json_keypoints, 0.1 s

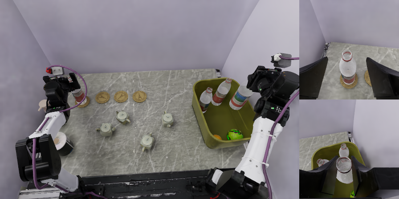R 341 -466 409, 96 -20 -19, -21 -98 -2, 28. L 511 382 266, 99 14 -5, 14 -99 0, 84. Camera -124 -5 955, 57 -4 -82, -6 -100 0
{"right": {"points": [226.1, -441.2, 431.2, 346.5, -442.2, 409.0, 336.3, -489.1, 408.2]}, "left": {"points": [392.4, 365.8, 271.9, 518.2, 330.7, 265.3, 503.9, 433.9, 265.8]}}

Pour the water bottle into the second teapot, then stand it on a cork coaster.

{"right": {"points": [213.9, -433.7, 454.5, 332.7, -428.9, 427.6, 326.7, -471.4, 427.6]}, "left": {"points": [392.4, 365.8, 271.7, 518.3, 330.3, 265.2, 503.9, 434.3, 265.7]}}
